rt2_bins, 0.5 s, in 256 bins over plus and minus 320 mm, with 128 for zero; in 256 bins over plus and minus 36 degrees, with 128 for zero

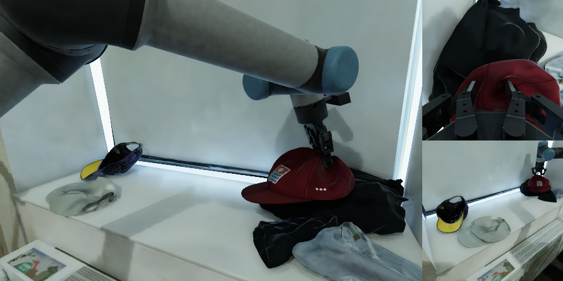R 682 -554 158, 8 -29 -95, -98 -18 -3, 41. Camera 49 -434 341, 94 28 -21, 28 -96 -5

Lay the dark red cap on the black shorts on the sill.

0 128 128 118 128 128 128 251
